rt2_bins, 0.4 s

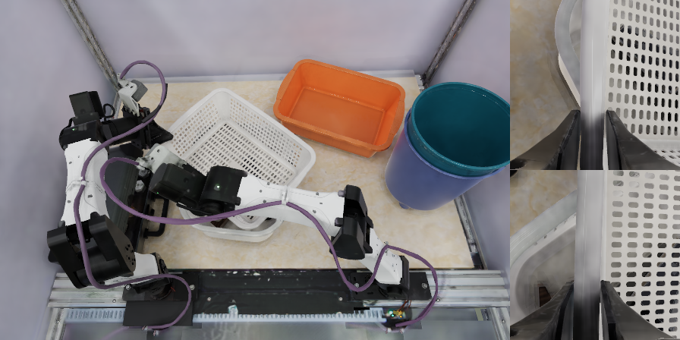R 205 194 234, 64 42 -64, 72 -63 30, 14. L 341 273 256, 58 -68 -45, -59 -73 34, 16. Camera -164 14 968, 48 3 -88, 0 -100 -4

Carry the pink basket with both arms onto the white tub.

0 128 128 128 128 128 128 255 128 128 128 128 128 128 255
